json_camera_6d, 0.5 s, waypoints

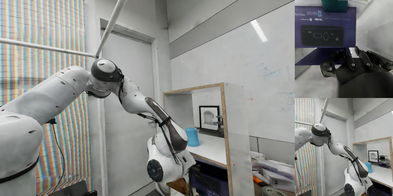R 254 371 604, 67 34 66, -72 7 69, 40. Camera 247, -7 -100 4
{"arm": {"position": [0.254, 0.371, 0.604], "rotation": [-0.192, 0.937, -0.293, -0.720, 0.069, 0.691], "gripper": 0.040}}

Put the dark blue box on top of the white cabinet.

{"arm": {"position": [0.251, 0.381, 0.602], "rotation": [-0.199, 0.933, -0.301, -0.724, 0.067, 0.687], "gripper": 0.040}}
